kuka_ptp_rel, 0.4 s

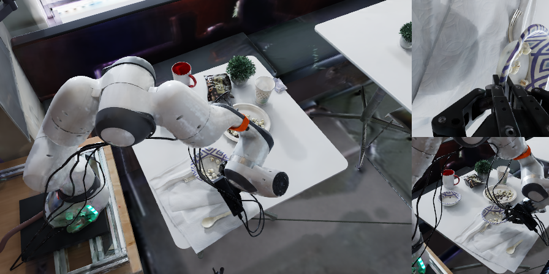R joints -24 34 0 -112 29 112 -63, 475 -95 59, -24 61 -76, -27 71 65, 11. Camera 219 -604 1115, 21 54 -82, 93 -36 0

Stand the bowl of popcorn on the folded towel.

PTP_REL {A1 -1.93, A2 2.50, A3 -1.49, A4 4.37, A5 -4.44, A6 -3.84, A7 -4.41}
GRIP(11.1)
